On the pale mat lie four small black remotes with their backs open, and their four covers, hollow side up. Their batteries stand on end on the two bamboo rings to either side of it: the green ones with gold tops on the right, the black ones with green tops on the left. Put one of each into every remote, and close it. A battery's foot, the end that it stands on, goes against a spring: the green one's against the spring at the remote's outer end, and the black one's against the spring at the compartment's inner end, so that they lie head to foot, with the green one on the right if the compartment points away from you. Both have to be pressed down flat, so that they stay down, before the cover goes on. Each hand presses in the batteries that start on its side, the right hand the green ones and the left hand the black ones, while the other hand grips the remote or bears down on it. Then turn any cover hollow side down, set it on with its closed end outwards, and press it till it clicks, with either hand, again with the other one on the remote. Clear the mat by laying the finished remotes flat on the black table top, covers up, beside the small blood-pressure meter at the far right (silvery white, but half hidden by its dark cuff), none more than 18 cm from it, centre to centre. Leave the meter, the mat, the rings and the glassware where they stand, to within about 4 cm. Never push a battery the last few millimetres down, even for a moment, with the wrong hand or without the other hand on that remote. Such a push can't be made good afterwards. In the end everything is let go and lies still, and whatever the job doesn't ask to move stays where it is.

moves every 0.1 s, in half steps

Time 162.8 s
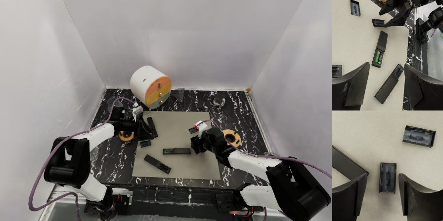C552 R535694342452559565581502559056 L479666343598519505515444419060

R502508509 L486468497465494489500
R500508508 L487472502471494490500
R501508506 L490476500475494491500
R501504506 L492480498479496492500
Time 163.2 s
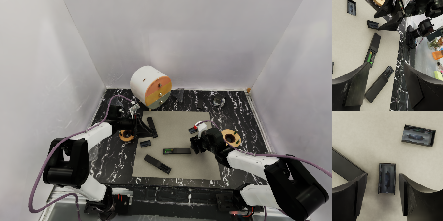C552 R535695343454560565582500557056 L477662343599516506516432428060

R501500504 L491480502483496493500
R501498504 L491482502487496493500
L493486505489496496500
L495486505493498496500
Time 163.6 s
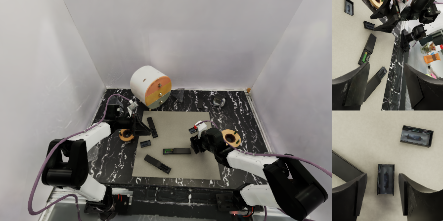C552 R535695343455559566582500557056 L476660343599514507515426434060

L497490504
L497494504
hold
hold
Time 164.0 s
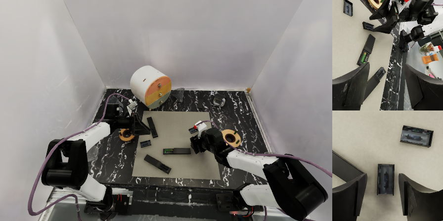C552 R535695343455559566582500557056 L475659343599513507515426435060

hold
R503506495496500499500
R506512489493502496500
R516524479485504493500
R522536470478508489500
R529540467476508487500
R527538467478508487500
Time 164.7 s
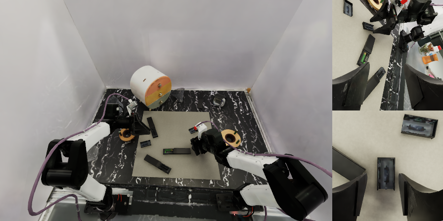C552 R537697341457564564583501556056 L475659343599513507515426435060

R523530474482508490500
R516522481487506493500
R513516486491504494500
R511512488493504495500
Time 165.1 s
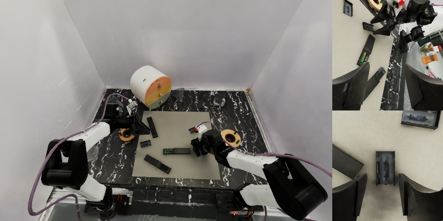C552 R538700339460568561584501554056 L475659343599513507515426435060

R510512490493502495462
R510510490493502495462
R508508491495502497473
R505508493495502497486
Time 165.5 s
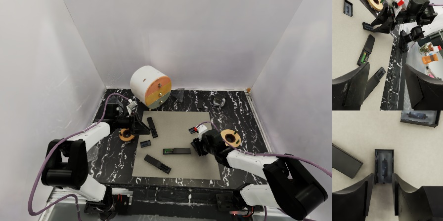C552 R539700339461569561585501553032 L475659343599513507515426435060

R505508493495502497487
R505506493495502497486
R504490499498500498490
R501474506502500500490
R499462506506496499490
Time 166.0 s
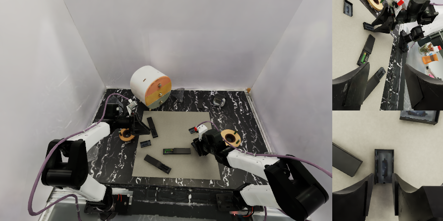C552 R540700338462571560585501553032 L475659343599513507515426435060

R490450508510490500490
R483442513520484502490
R476434520530476502490
R467438522540468502490
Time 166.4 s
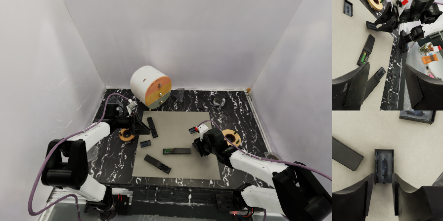C552 R540696337462570560583498555032 L475659343599513507515426435060

R461444521547462501490
R455448520551458500490 L506502501496498497500
R453448519556456503490 L510502502493498496500
R451442523560456504490 L520504504483494493500
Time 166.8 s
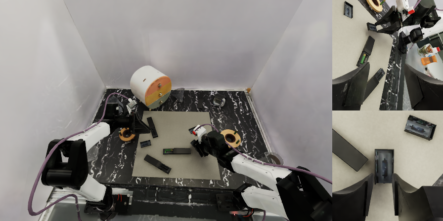C552 R538694337455563563574487566032 L476657344599512508515424436060

R447436528562454506490 L524512503473492491500
R444432528564454507490 L531516506462488488500
R444432528564452507490 L542512512456486485500
R446434526564452505490 L547508518454482485500
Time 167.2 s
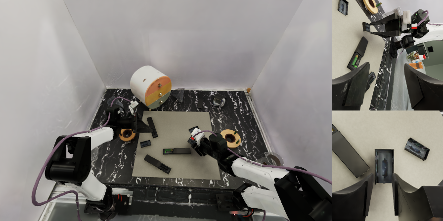C552 R534691339445552566564475573032 L478659345599508510512414450060

R449434522564454505490 L547504521454478483500
R449428522566454505490 L546498525454474483500
R447424518568452507490 L546494525455472481500
R447422518568452507490 L544494525455472481500
